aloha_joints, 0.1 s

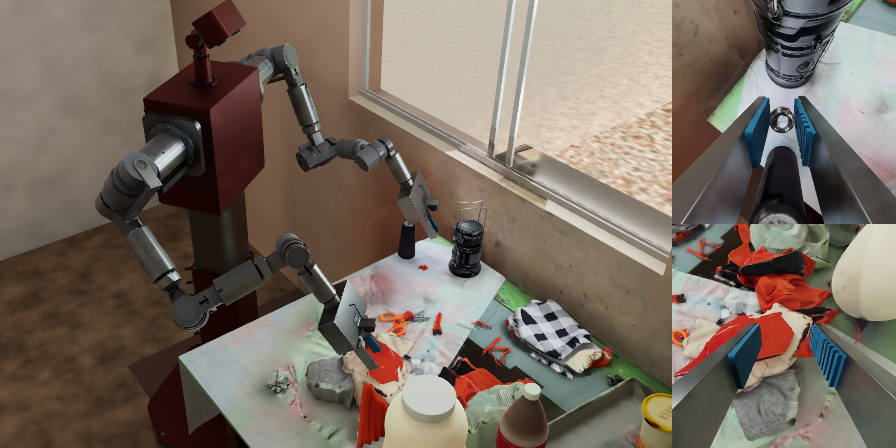R joints 141 -71 43 84 29 -81 -145, 545 -317 150, 55 8 -83, 14 -99 0, 44. L joints -112 -95 127 -91 11 90 -41, 539 263 103, 50 5 -87, 10 -100 0, 20. Camera 881 -1473 1324, -28 77 -56, 94 34 0
[-1.957, -1.656, 2.211, -1.596, 0.189, 1.570, -0.718, 0.28, 2.468, -1.245, 0.748, 1.468, 0.511, -1.414, -2.538, 0.60]

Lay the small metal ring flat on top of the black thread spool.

[-1.943, -1.662, 2.239, -1.767, 0.209, 1.738, -0.718, 0.21, 2.468, -1.245, 0.748, 1.468, 0.511, -1.414, -2.538, 0.61]
